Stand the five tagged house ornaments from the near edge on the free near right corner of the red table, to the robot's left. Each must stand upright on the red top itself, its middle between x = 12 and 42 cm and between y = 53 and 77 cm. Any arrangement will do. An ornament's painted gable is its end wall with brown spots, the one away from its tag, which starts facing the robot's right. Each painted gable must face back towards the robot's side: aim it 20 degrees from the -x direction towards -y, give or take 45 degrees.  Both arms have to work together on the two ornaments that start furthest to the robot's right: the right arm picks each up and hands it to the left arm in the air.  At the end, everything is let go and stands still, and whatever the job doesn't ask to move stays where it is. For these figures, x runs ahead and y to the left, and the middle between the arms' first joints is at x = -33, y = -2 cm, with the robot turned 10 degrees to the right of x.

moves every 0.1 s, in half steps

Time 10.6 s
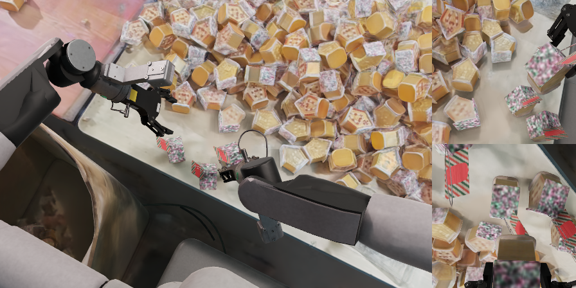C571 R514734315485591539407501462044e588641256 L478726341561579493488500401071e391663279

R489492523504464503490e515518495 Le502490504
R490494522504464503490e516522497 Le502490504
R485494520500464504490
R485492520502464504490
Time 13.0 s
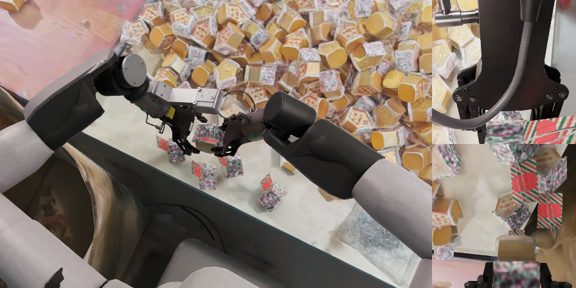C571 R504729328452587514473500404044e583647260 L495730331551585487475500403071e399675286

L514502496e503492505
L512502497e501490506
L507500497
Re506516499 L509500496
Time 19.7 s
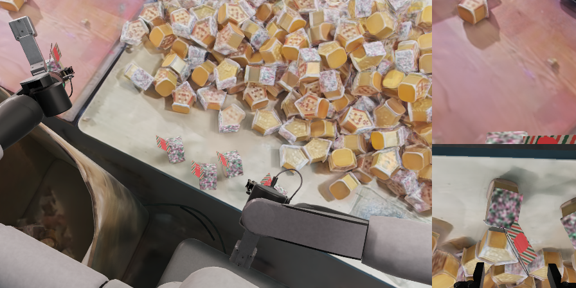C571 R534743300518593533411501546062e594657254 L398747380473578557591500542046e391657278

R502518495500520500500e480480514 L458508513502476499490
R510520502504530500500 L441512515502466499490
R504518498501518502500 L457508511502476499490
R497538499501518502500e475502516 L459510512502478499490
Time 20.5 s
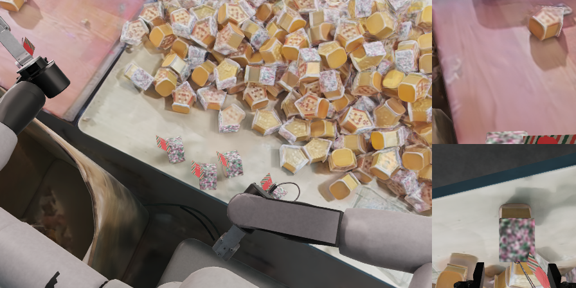C571 R536755298526593525428501570062e586657259 L379751384453576545569500572046e395671283

R492498506e484472508 L458524504499474498490
R497492512504496498500 L463528506499476498490
R495496509 L455530512502472499490
R493498508 L460530510502474499490
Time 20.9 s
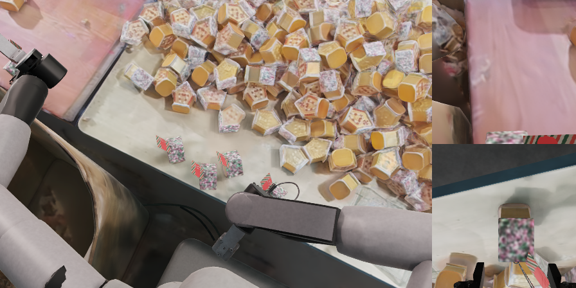C571 R536755299527593526428501569062e584653260 L371756385447576536556500583046e401680287

R494498505e488480503 L477532508500482500490
R495498504e486476504 L486534507500486500490
R503496505 L489534505501490497490
L491526504501492497490
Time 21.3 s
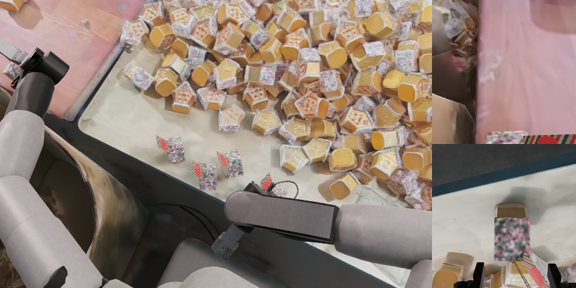C571 R535754299526593527427501569062e583651260 L367763387444577531548500588046e409685292

L490520502500492500490
L495518503500494500490
L496514502
Re492484502 L495510503500496500490
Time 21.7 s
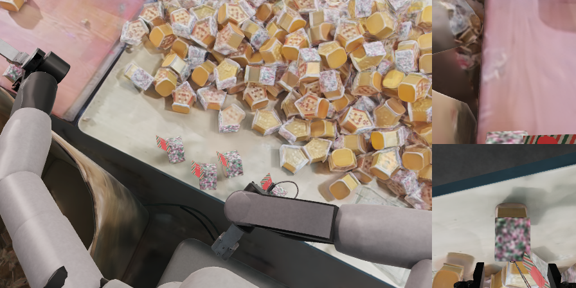C571 R535754299526593526428501569062e583651260 L366767387442577528544500590046e414688295

Re492484502 L495510503
L497510504500496500490
L496510500
L498508501500496500490
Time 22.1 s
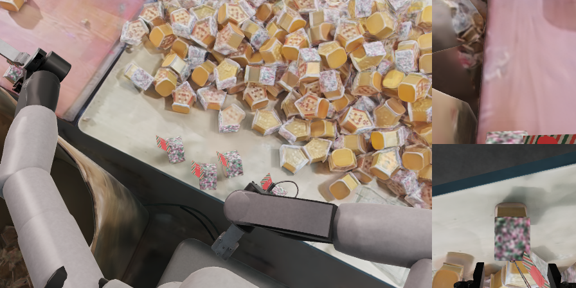C571 R535754299526593527427501569062e582649261 L365769387442577527542500591046e417688297

L498504501
hold
hold
hold
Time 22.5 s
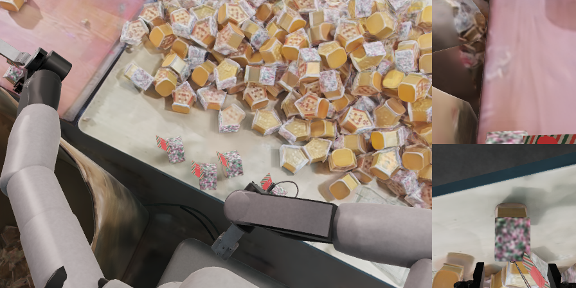C571 R535754299526593526427501569062e582649261 L365769387441577526541500591046e419689298

hold
R503516501 L498500501500500500517
R503532501 L498500501500500500517
R504550500500498500500 L500498500502500499515
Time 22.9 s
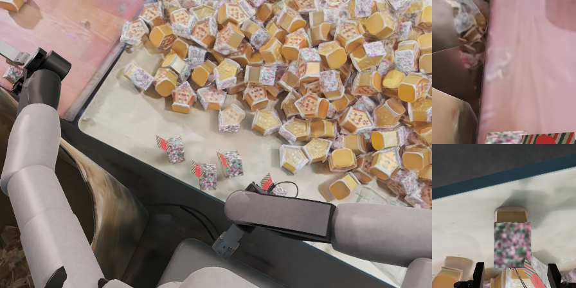C571 R535758300526593527427500569062e581651261 L365769388442577527542500591060e418688298

R505560502 L500500500500500500505
R507566501500498500500 L509478491501504502500
R506564499 L523460487501510502500
R503542496497498499500e509546496 L516466492501510502500
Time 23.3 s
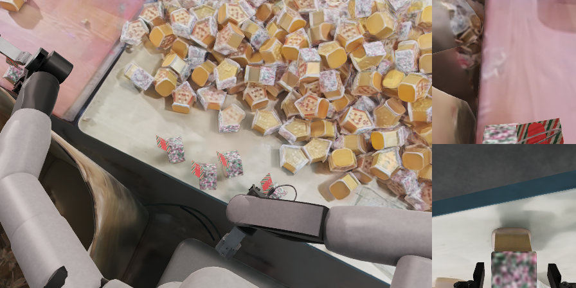C571 R537769301526592528426500567062e580659262 L368765386442576529545500589062e411687294

R500518496e513534494 L512474492502508504500
R497506495 L518474492501508502500
L515472491501508502500
L510476493
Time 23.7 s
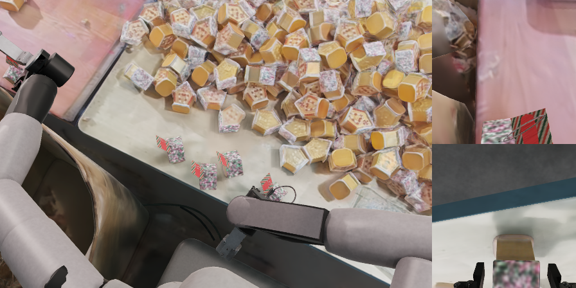C571 R537771301526593528426501567062e581662261 L371760385443575532549500587062e405684290

L508482494501504502500
L508484494
L506488495501504502500
L505490496
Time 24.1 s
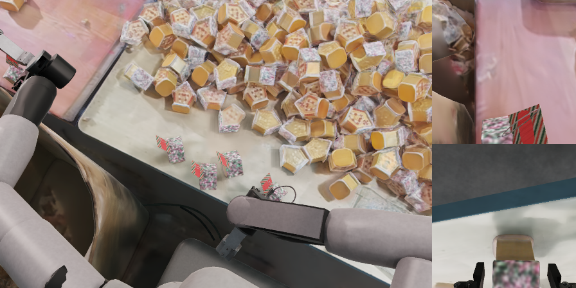C571 R537771300526593527426501567062e581663261 L373757384443575534551500586062e403682288

L505490496
Re507510497 L505488496
Re509510496 L505488497500502500500
L504492498
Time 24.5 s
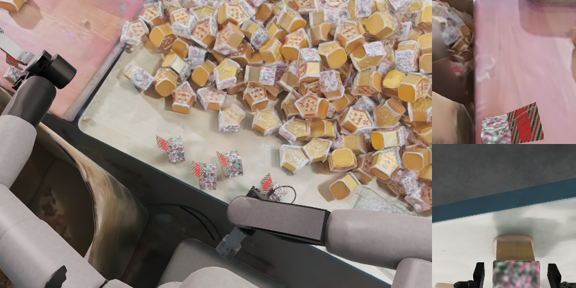C571 R537771300526593527426501567062e582664261 L374755384443574535552500585062e402681287

L499498498
hold
hold
hold
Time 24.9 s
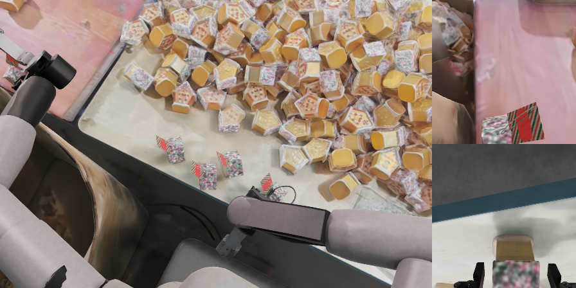C571 R537771300526593527426500567062e582664261 L374755384443574535552500585062e401680287

hold
hold
hold
R500500500500500500460 L517494499500510500508
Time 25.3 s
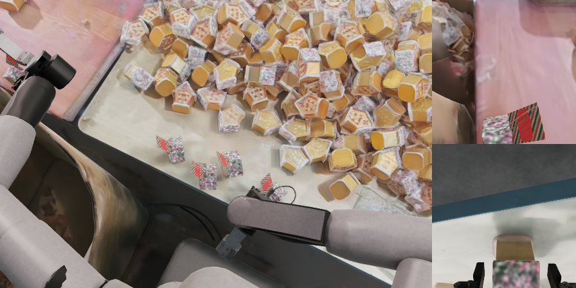C571 R537771300526593527426501567057e582664261 L374755384444575535553500585063e401679286

R500500500500500500460 L531488496500520500508
R500500500500500500460 L547480491500530500506
R500500500500500500460 L557476489497536499500
R500500500500500500460 L560476487497540499500
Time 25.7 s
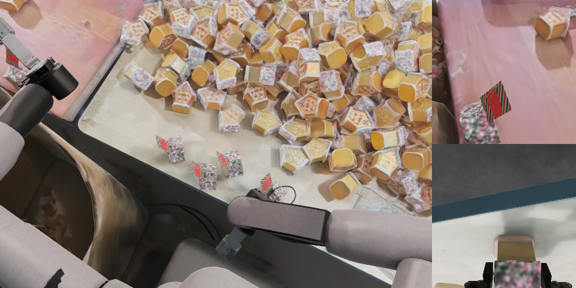C571 R537771300526593527426501567045e582664261 L383752383452575545567499574069e395673283

R500498500500500500460 L560476487498540501500
R500472500500496500490 L559478484496540502500
R498446501500494500490 L561478485496540502500
R499426507501488502490 L553480486498534501500
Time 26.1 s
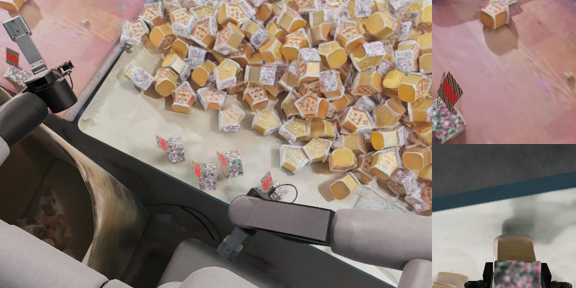C571 R537766300525593527425501566045e583661260 L396747381467576556586499552069e391660279

R502422508503480501490 L547482487498530501500
R503430507502482499490 L539486488498526501500
R504438509502474499490 L546484490498530501500
R503440512500466500490 L556480487496536502500
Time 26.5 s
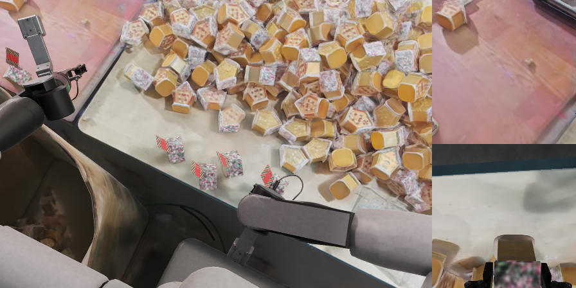C571 R536752301519593531413501550045e589649257 L408743379482577562596499529069e390651277

R505446515503464501490 L559476485496538502500
R504450518503464501490 L560476487498538501500
R504458514502464499490e518450476 L559478485498540501500e506452495
R500460515503464501490e514456478 L559480484498540501500e507454497
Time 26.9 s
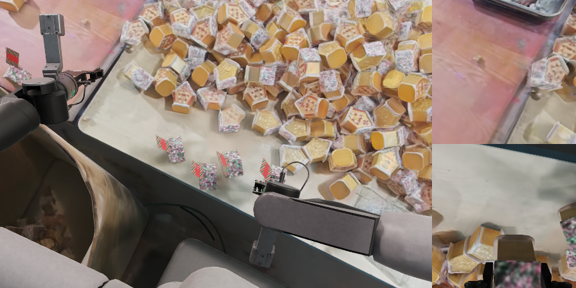C571 R536743304509593536403500525045e593640252 L421738377500577563600499501069e391643275

R499466516502462499490 L553480482496538502500
R497470517502464499490 L553484482496538502500
R491476518504464498490 L551482483499538503500
R490478520504464498490 L550484479498538501500
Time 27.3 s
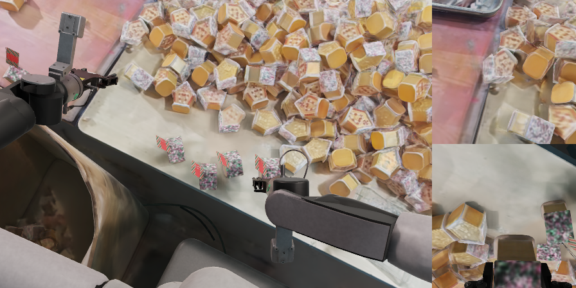C571 R534738307500592538400500501045e595635249 L431734373515578560597500476069e392637274

R485482520503464501490 L548486475496538502500
R482484522503466501490e508504494 L544490475497536504500
R477488522503466501490e506510499 L543492473498538501500
R468490522504464503490 L541494470498538501500
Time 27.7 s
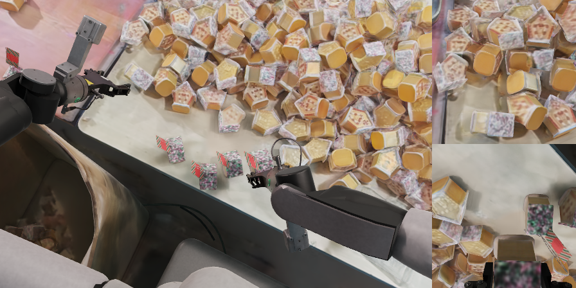C571 R530734311488592539404500471045e596635248 L442732367532580551585500447069e392633273

R468492522504464503490 L537494470499536503500
R466492522503464501490 L538494469499538503500e496504495
R465494523503464501490 L538494467498538501500e494510496
R463494524504464503490 L538494469498536501500
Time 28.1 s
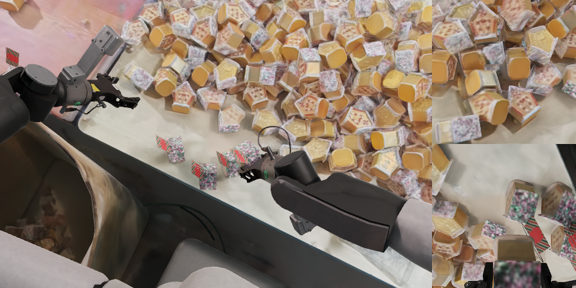C571 R524733315479591537414501449045e595636250 L449731361542581541569500428069e392633272

R464494521504464503490e494520511 L537496471499536503500
R464494521502464504490e491520513 L541496470498538501500
R462494522500464504490 L541496470498538501500
R465494523502464504490 L539496471501538502500
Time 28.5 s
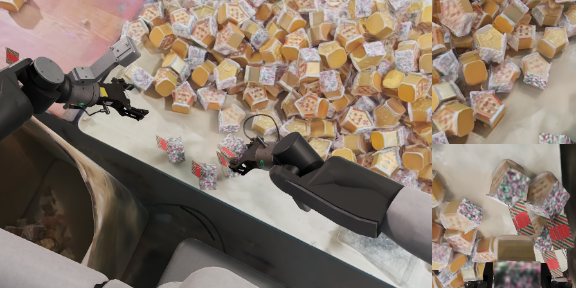C571 R516731320466589530433500425045e592639253 L458730353551582525544500410069e392635274

R465494523504464503490 L539496471501538502500
R466496522502464504490 L540496468498538501500e493534510
R466496522502462504490 L541496470498538501500e493540510
R469496523502464504490e466514522 L542494472500536500500
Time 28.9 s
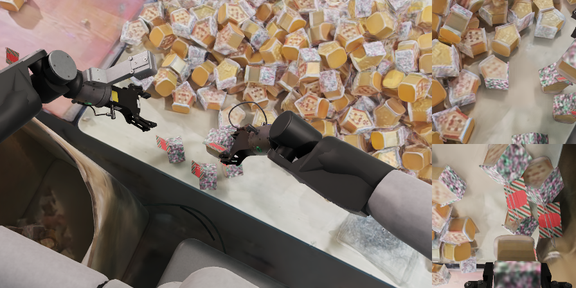C571 R509730325457588521456500410045e585639257 L466730346554584509517500401069e392641276

R469496523501464502490e465520523 L542494472500536500500
R462494522500464504490 L545496468500538500500
R474496515502478504490 L549496468500538500500
R494502507 L553496466500536500500
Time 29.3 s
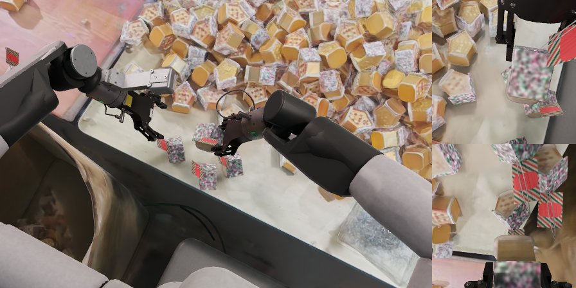C571 R504729328451586513474500403045e580642260 L473730338550586493488499401069e391656279

R502504499 L570494470500526496500e519638513
Re509518500 L586490475502518490500e529582524
Re509520500 L571494478503516496500
R494500496 L558498482501510497500
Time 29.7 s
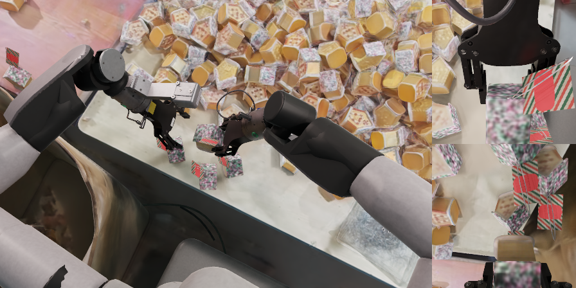C571 R504729328451586513474500403045e581644260 L485730333551585487476500403069e396675282

L550498488
L538500491e510498517
L532502492e507488514
Re509518500 L520502495
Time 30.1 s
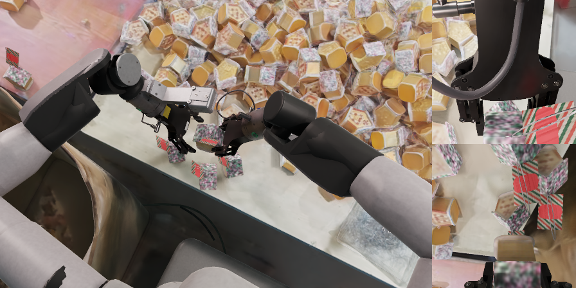C571 R504729328452587513475501403045e581644260 L492730331551585486475500403069e398676285

Re509520500 L518500496
L518500496
L516500497
L514500498e502486510
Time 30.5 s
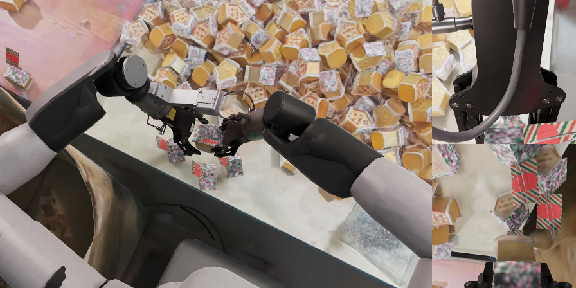C571 R503729328451586513475500403045e582646260 L495730330552585486475500403069e399677286

L513502499e502482510
L507502501
Re506518499 L509500500
Re506516499 L507498501
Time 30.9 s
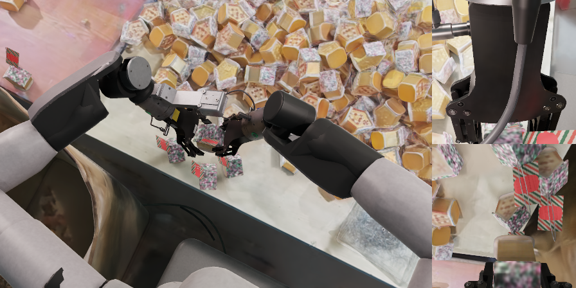C571 R504729328452587513475501403045e582647260 L497731330551585486475500403069e399676287

L505498502
hold
hold
hold
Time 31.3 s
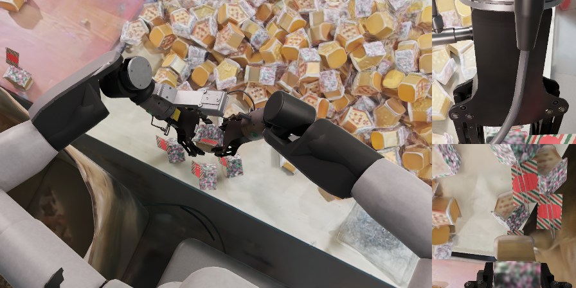C571 R504729328451586513475500403045e582648260 L497731330551585486475500403069e400676287

hold
hold
L500502500500498500460
L500502500500498500460
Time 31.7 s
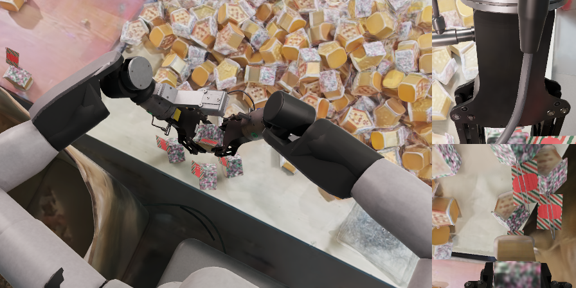C571 R504729328452587513475500403045e583648260 L497731330552585487475500403053e400676287

L499500498500500500460
L500500500500500500460
L500500500500500500460
L500500500500500500460
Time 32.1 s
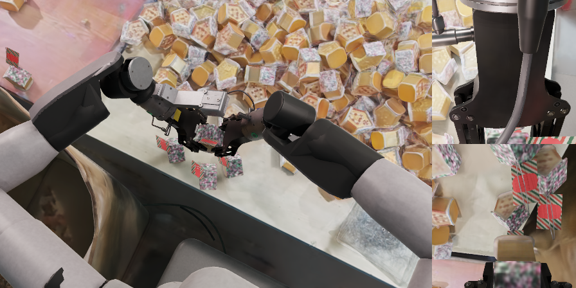C571 R504729328452587513475500403045e583648260 L497731330552585487475500403046e400676287

hold
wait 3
R500500500500502500522
R500500500500502500522
R500500500500500500519
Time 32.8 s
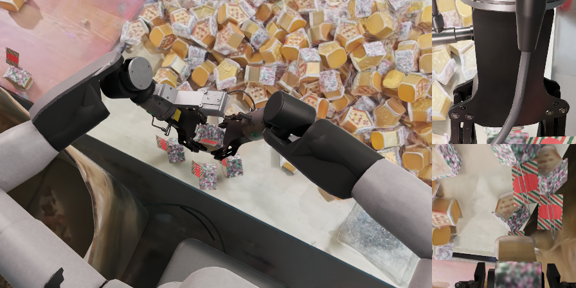C571 R504729328452587513474500403062e583648260 L497731330552585487475500403046e400676287

R500500500500500500505
hold
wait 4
L473498508
L446496516
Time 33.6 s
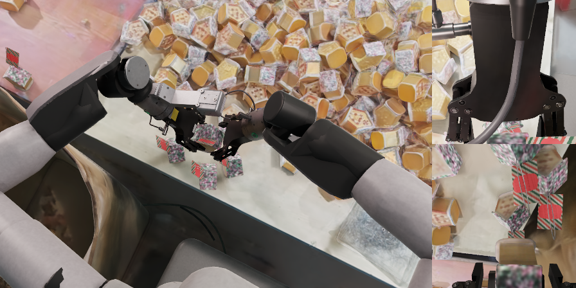C571 R504729328452587513474500403065e583648260 L495730331552584486474500403046e398674286

L428498529501490502490
L428500534498480501490
L435502531498480501490
R524498489 L439506535500472500490
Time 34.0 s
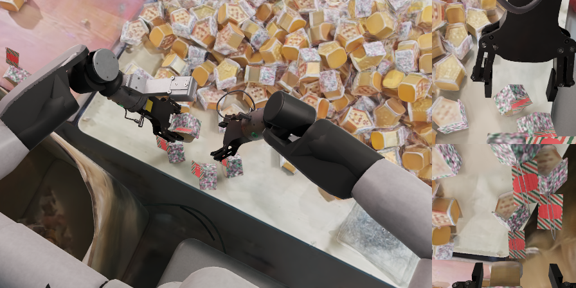C571 R504729328452587513474500403065e584648259 L482730337554584493487500401046e393663281

R548498480499500503500e548508475 L443506540500464500490
R567496478e563508464 L447508534501466502490
R567496473501500506500 L459510526500472500490
R564494472 L465510521500476500490
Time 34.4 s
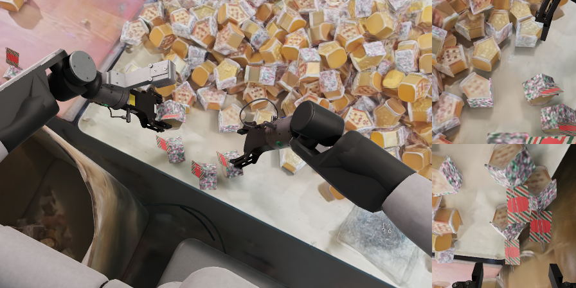C571 R516729323450585513474500403065e594648253 L474730344556583506510500400046e390653277

R569496472500500504500 L468508522500474500490
R570496474 L469506523500474500490
R570498474501502502500 L471506523500476500490
R570496474502500504500 L471506523499474498490
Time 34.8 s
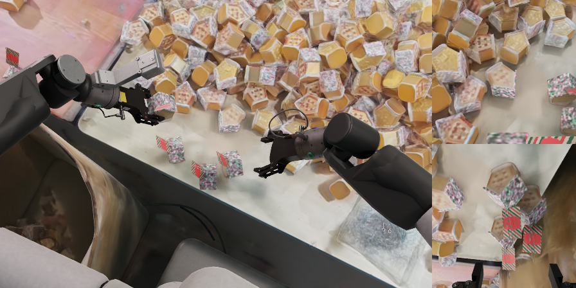C571 R529728318448584514474500403065e604647245 L468731349555582516528500404046e390647275

R571496471 L471506523499474498490
R570496474502502504500 L471506523500476500490
R567496473 L473504523502474499490
R571496471500500504500 L472502524502472499490
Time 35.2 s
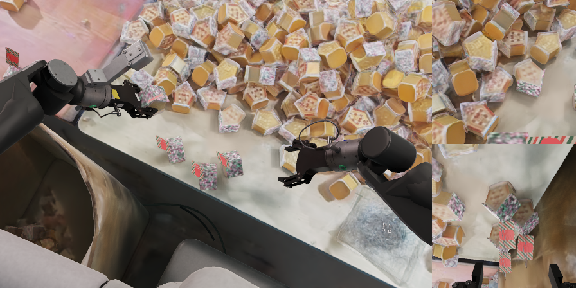C571 R543727312446583514474500403065e612647235 L463732354551582527546500411046e390644274

R570496474 L473504522500476500490
R570498476 L473504523502476499490
R569496472502502504500 L472502526501474497490
R569496472 L472502524501474497490
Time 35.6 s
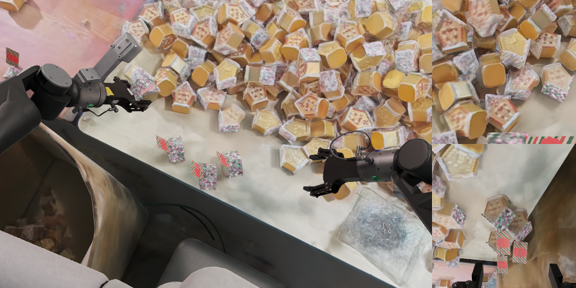C571 R554726308444581515475500403065e616647227 L458733358547581535559500420046e390643273

R543498484 L465504530502468499490
R514500496 L461506534502464499490
L460506532502462499490
L460508532502462499490
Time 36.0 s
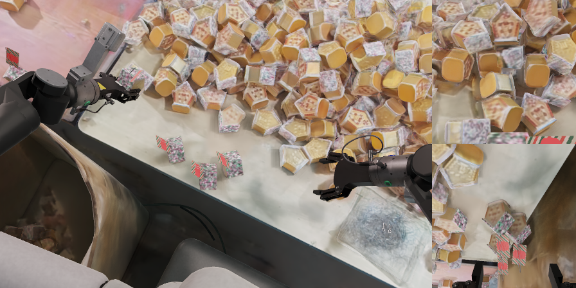C571 R560726306444581516474500404065e618647223 L450734365537580547578500437046e389643272

L462510531501464497490
L462512531503462496490
L455512532504460498490
L458514528502462499490
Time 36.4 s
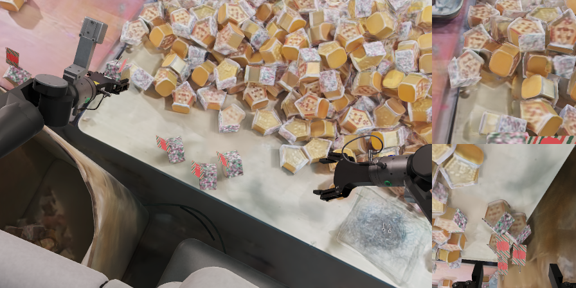C571 R560726306444581516474500404065e618647223 L440737372521579558594500465046e389646273

L456514529502462499490
L456516529502462499490
L455518527502462499490
L456518525502462499490
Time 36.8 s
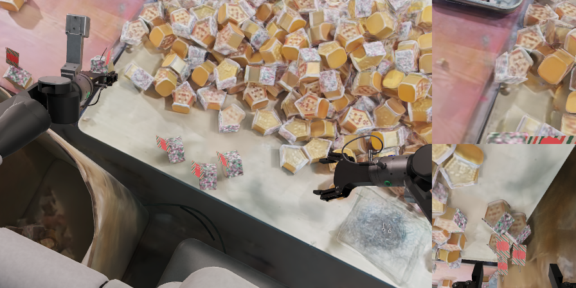C571 R560726306444581515474500404065e618647223 L430740377504578562600501492046e390652276

L456516525502462499490
L455516527501462497490
L455518527501460497490
L454518528502460499490
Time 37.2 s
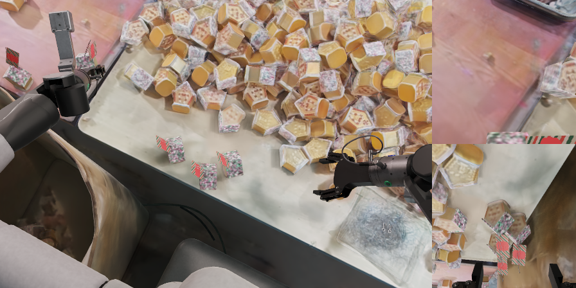C571 R560726306444581515474500404065e618647223 L419744382487578561598501520046e391660279

L457518527502462499490
L455518527504462498490
L455518527504460498490
L456518525502460499490e529570520
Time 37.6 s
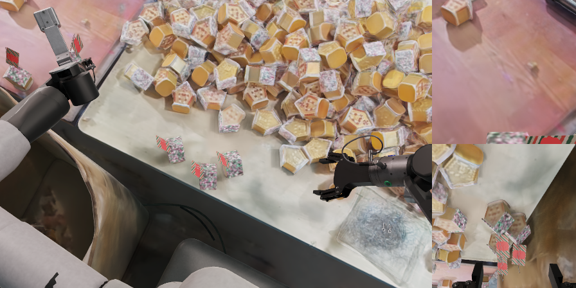C571 R560726306444581515474500403065e618647223 L409748387470577556589501546046e396670284

L457518527501460497490e537572522
L456526523501460497490
L454528524502460499490
L457526527502460499490
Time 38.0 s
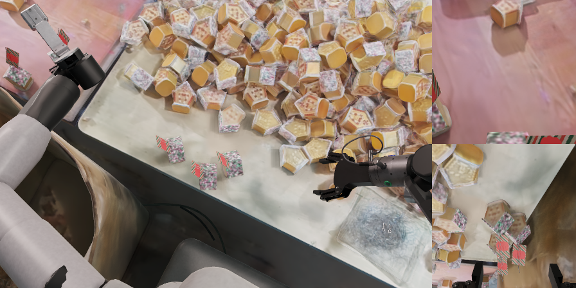C571 R560726306444581515474500403065e618647223 L399752391455576546572501569046e404682289

L457536527501460497490
L463542524501462497490
L477530513499476498490
L489528510499486498490
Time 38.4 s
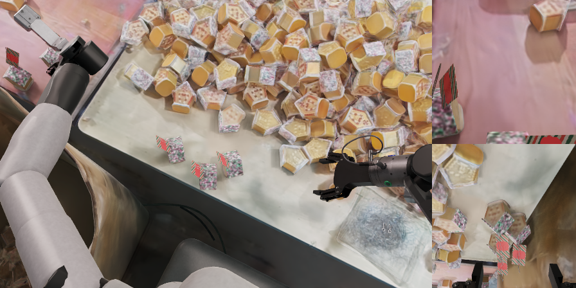C571 R560726306444581515474500403065e618647223 L392759395447577536556500583046e416689296

L488530508500488500490
L494534505500490500490
L496526506502492499490
L495520504500492500490
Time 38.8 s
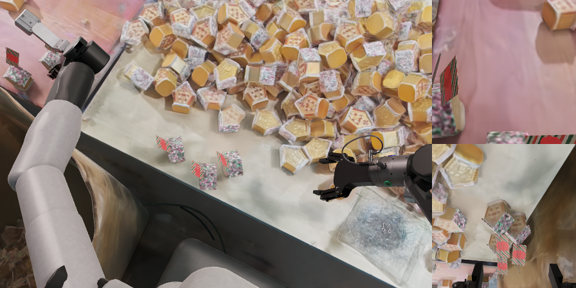C571 R560726306444581515474500404065e618647223 L391764396445577533551500586046e422691299

L495516504
L500512504500496500490
L499510503
L499510503502496499490
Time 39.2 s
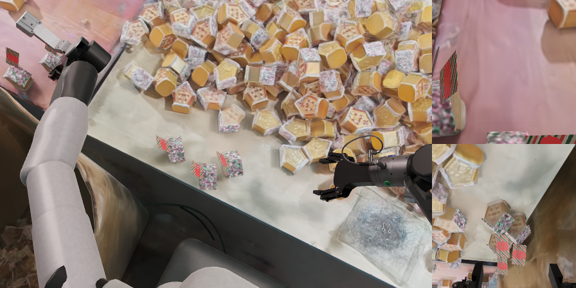C571 R560726306444581515474500404065e618647223 L390768396443577531548500588046e427691302

L497510504
L497510504
L501506502500498500490
hold
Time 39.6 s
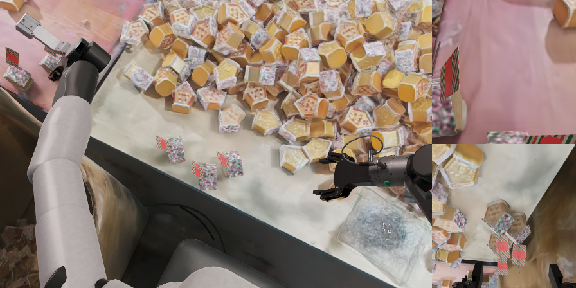C571 R560726306444581515474500404065e618647223 L389769397443577530547500589046e430691303

L504500503
hold
hold
hold
hold
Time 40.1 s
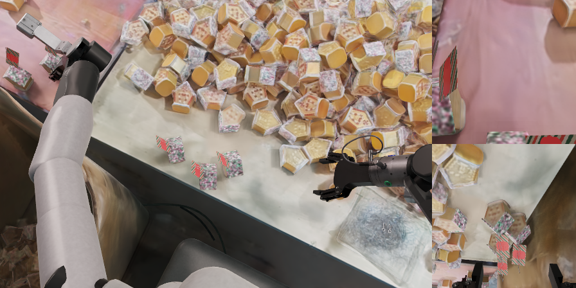C571 R560726306444581515474500404065e618647223 L389769397443577530546500589046e431691303

L500500500500500500514
L500500500500500500512
L500500500500500500510
hold
